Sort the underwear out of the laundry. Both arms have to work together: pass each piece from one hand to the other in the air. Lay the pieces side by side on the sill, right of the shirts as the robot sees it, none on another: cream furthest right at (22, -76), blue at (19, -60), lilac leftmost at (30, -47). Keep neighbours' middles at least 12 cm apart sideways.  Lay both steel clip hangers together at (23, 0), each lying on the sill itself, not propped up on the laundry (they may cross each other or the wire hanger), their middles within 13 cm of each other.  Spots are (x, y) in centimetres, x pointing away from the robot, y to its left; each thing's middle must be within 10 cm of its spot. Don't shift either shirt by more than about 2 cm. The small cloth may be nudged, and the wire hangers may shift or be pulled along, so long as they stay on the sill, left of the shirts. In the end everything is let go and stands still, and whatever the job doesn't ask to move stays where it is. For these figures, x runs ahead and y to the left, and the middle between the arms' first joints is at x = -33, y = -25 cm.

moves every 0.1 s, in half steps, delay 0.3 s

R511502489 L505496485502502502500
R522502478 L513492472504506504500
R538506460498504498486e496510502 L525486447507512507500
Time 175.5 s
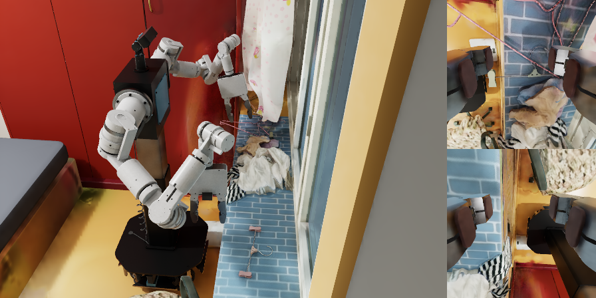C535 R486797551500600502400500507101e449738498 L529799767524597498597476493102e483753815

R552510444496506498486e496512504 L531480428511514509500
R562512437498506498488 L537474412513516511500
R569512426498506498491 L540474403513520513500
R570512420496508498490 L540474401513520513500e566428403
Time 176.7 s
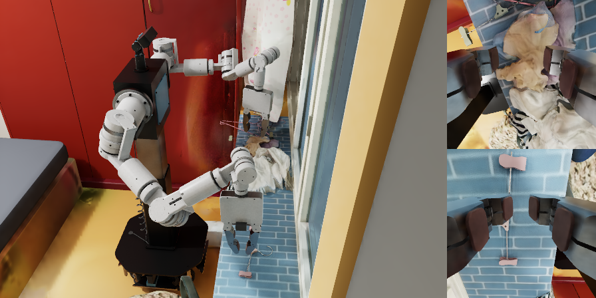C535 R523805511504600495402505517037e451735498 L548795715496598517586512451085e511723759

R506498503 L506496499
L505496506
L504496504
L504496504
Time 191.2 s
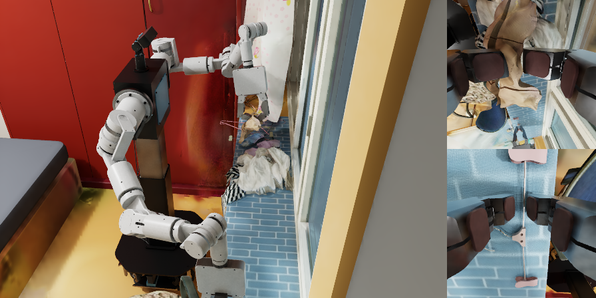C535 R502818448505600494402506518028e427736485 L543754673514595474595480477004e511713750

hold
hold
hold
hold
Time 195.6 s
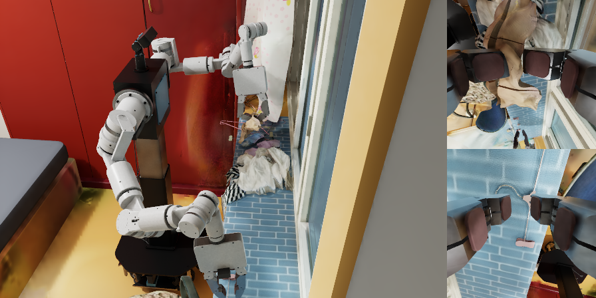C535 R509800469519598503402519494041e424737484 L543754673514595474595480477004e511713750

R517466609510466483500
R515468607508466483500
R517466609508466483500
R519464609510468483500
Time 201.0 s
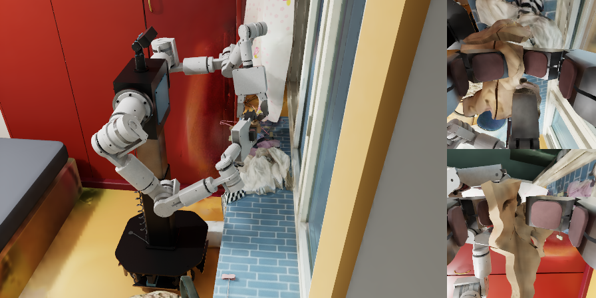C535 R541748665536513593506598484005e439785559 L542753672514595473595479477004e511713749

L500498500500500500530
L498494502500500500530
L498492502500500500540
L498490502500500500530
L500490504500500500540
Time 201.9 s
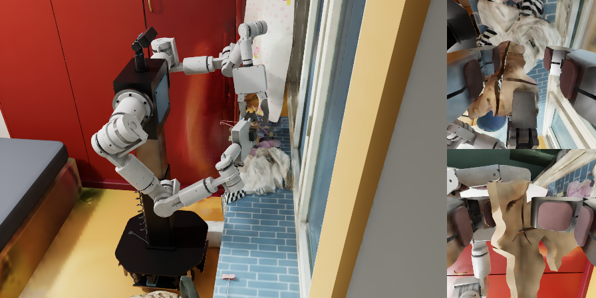C535 R541748665536513592506598483004e439785558 L542752674514596474595480477098e511710751

R496502458496500498500 L507488584513522493500
R496500426494500497500 L501520590519532490500
R494498402492500497500 L498546593525538487500
R494498388490500497500 L496556593525538489500
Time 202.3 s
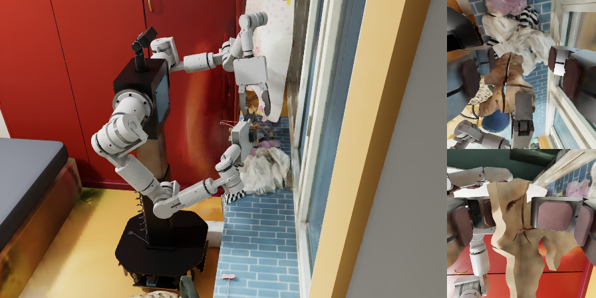C535 R540749658535515592507598482004e439784552 L544745689515597479591478464101e512707758

R494498384490500497500 L494556593525538489500
R496498384490500497500 L495560589525538487500
R496498384489500495500 L496566581525540487500
R496500382489500495500 L498580573519536492500
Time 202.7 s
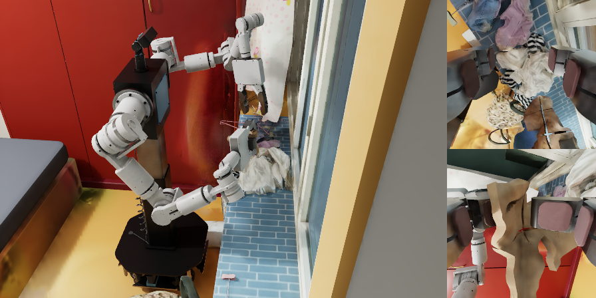C535 R538749638535520592509597476004e440781540 L543755707519598491575480437101e513711767

R496504382490502497500 L499592566512532497500
R500512383490502497500 L498600557510532499500e473564585
R500518385490500497500 L497606551510530499500e468562580
R504524387492502503500 L499600546510528499500
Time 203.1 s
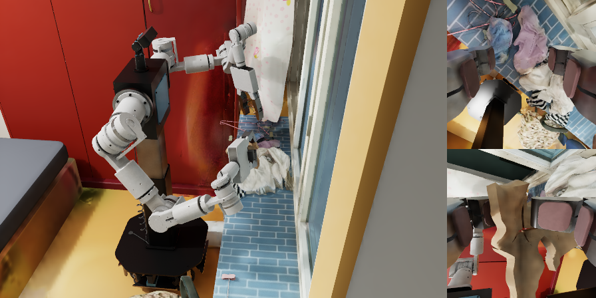C535 R536750610535527590512594467004e440775525 L543775724524597498550486414101e509724783

R506530389495504507500 L498596542508526499500
R507538393493506507500 L497570530506520501500
R509546394493506507500 L496548523504512502500
R511550396495504507500 L499522510
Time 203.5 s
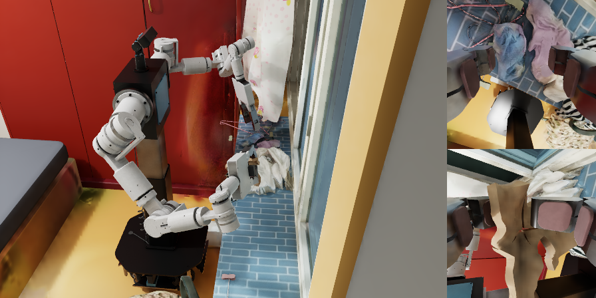C535 R536755589535532588510592462004e438770515 L543793731526597499531491405101e504734795

R511550396495504507500 L498506504
R513552396493506507500
R513552398493506507500
R511552398495504509500
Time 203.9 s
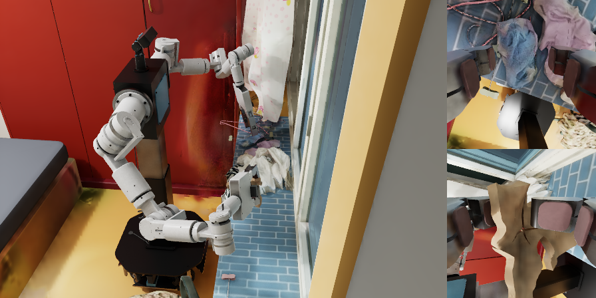C535 R538766567536538585505590458004e437763506 L542799735525597499526493404101e500739801

R511550396495506509500
R512548402493506507500
R511550410492506505500
R510550427494510501500
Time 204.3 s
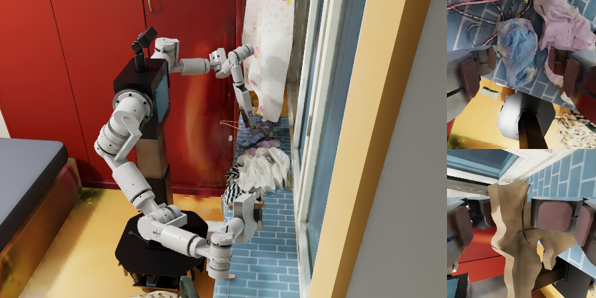C535 R540778545536544582498588453004e437755499 L542799735525597499526493404101e500739801

R508552441493512495500
R502550445493512493500
R500544444493512495500
R500540440493512495500
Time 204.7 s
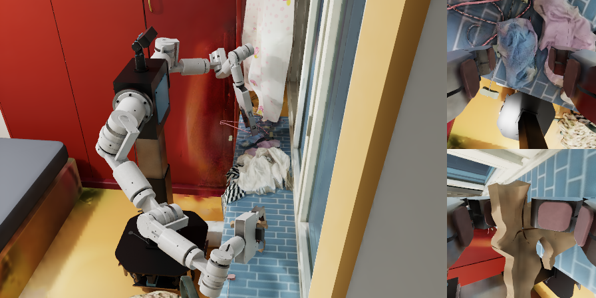C535 R541791529541549577495585448004e436751495 L542799735525597499526493404101e500739801

R500534440493512493500
R498532442493512495500
R496534446494510497500
R497532454496504498500
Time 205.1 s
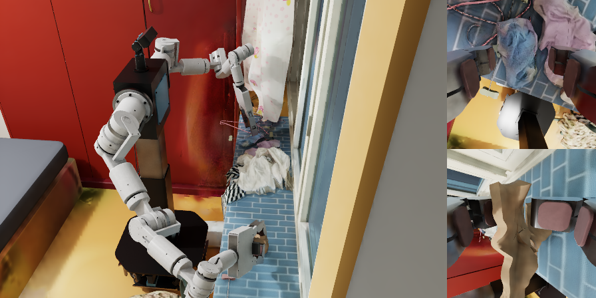C535 R542797519549549572496584446004e430753494 L542799735525597499526493404101e500739801

R498530460
R498528464
R498526464
R500514478
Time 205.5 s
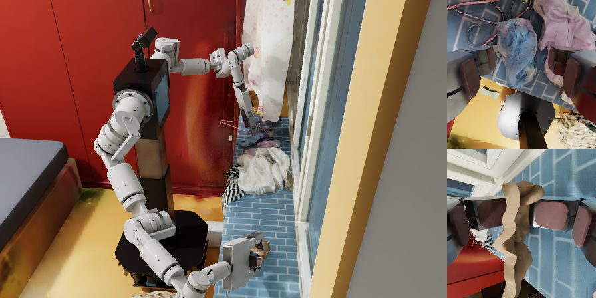C535 R541804510552550569495582444004e428752492 L542799735525597499526493404101e500739801

R503498490
R501500494
R503500492
R501500494
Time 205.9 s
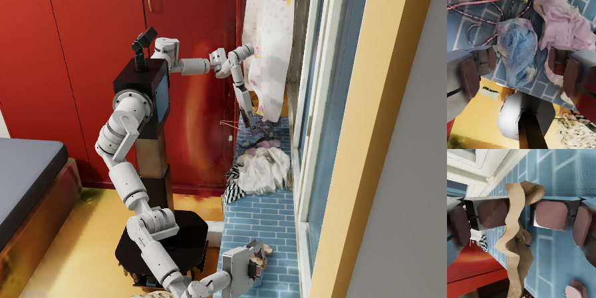C535 R540809506552551569494582443004e430749491 L542799735525597499526493404101e500739801

R501500494
R502500496
hold
hold
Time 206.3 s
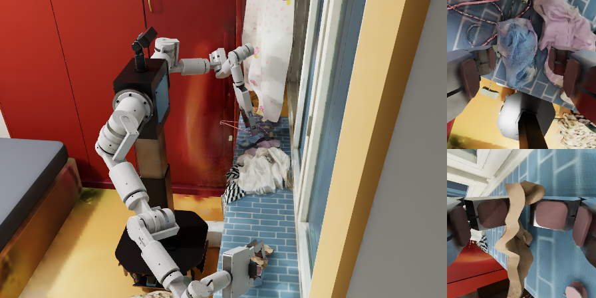C535 R541808506552551568494582443004e430748491 L542799735525597499526493404101e500739801

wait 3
R498498496500500500521 L502516504
R495496494498500500521 L502532504
R495496492498500502527 L503536506500498500500
R495496492498500502520 L502536504
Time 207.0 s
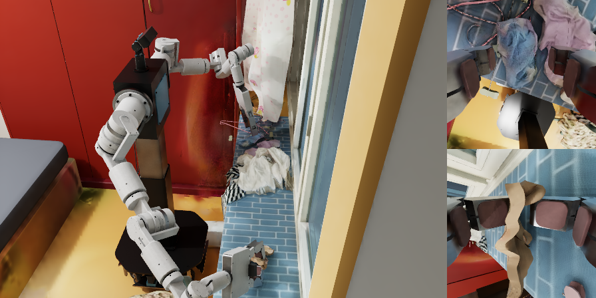C535 R540809505552551568494582443020e430748491 L543800734525597499526492404101e500740802

R493498495498500502526 L502532504
R495496494498500502523 L502526504
R484482478494502505508 L504524502
R470470461493502507500 L506524499
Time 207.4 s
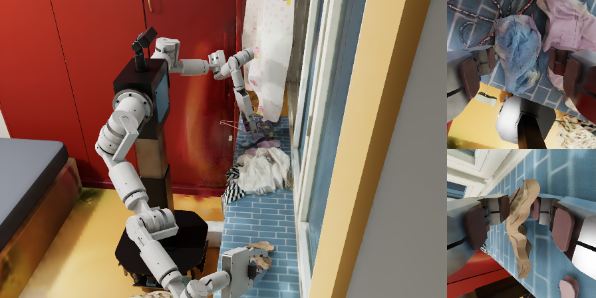C535 R540807503552553567494581441063e429747490 L544808735525597499527492404101e497743803

R468456465492498503500 L502514502
R471440475494498499500 L500504502
R478418504497498494500
R485402532503496488500
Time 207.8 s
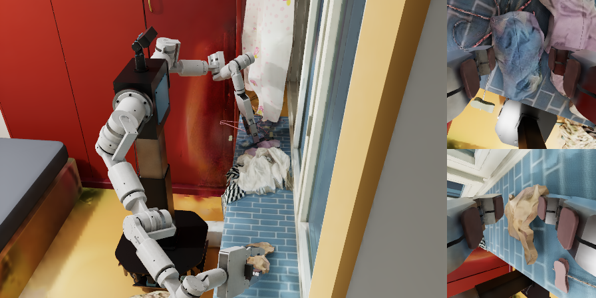C535 R534802498550558565491578438070e426745488 L545812735525597499527492404101e496745804

R488412560505494487500
R490426577505494491500
R492442593506492495500
R493452603506492495500
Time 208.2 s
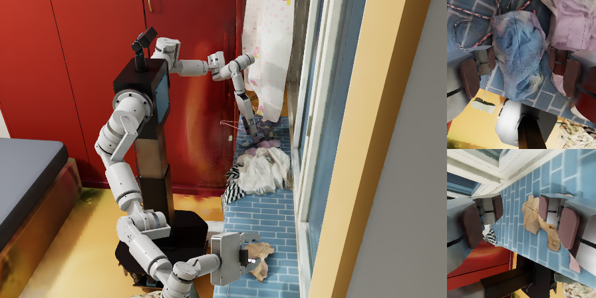C535 R531779505553552567499579439069e421748488 L545812735525597499527492404101e496745804

R495460601506492495500e488534519
R494464595506492497500
R495476571504494498500
R499482548
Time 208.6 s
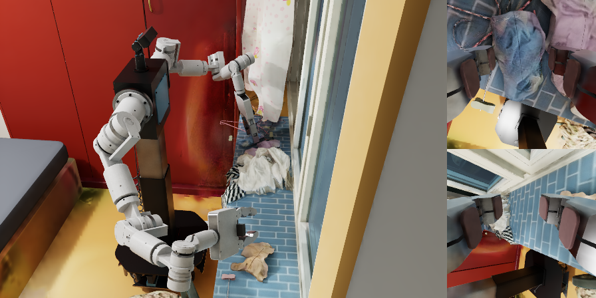C535 R529768527550547572505582443068e419754491 L545812735525597499527492404101e496745804

R498492522
R499498506
hold
hold
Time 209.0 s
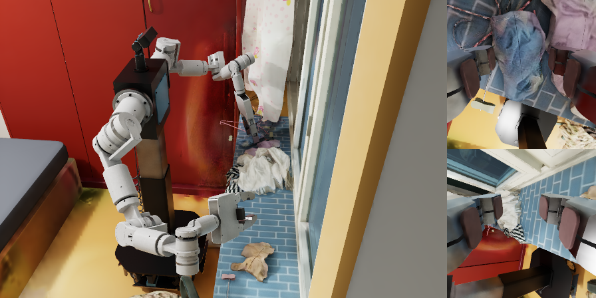C535 R528765535549546574508582444068e418757493 L545812735525597499527492404101e496745804

hold
hold
hold
hold
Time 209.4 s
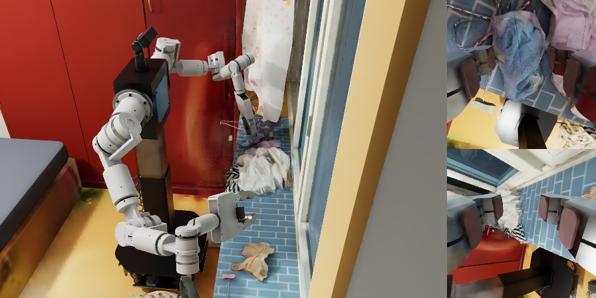C535 R528765536549546574507582444068e418757493 L545812735525597499527492404101e496745804

hold
L500502500
L500504500
L500504500
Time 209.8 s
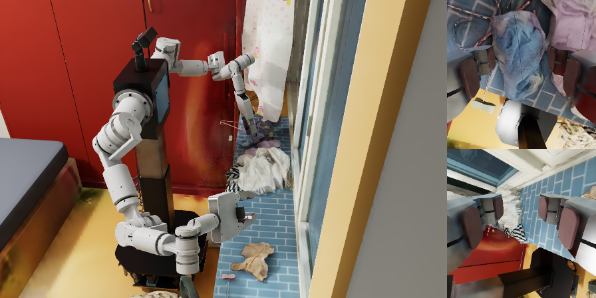C535 R528765536549546574507582444067e418757493 L545812735525597499527492404101e496745804

L500506500
L502506500
L502504500
L500504500
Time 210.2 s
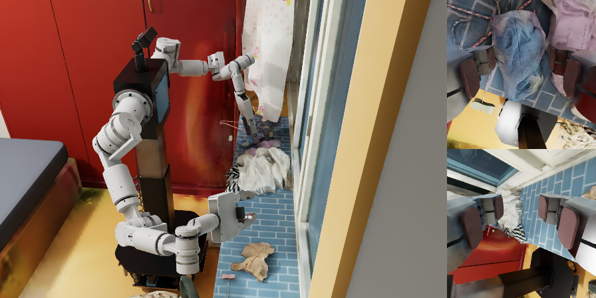C535 R528765536549546574507582444069e418757493 L545813735525597499527492404101e495745805

L500506500
L502506500
L502504500
L500504500
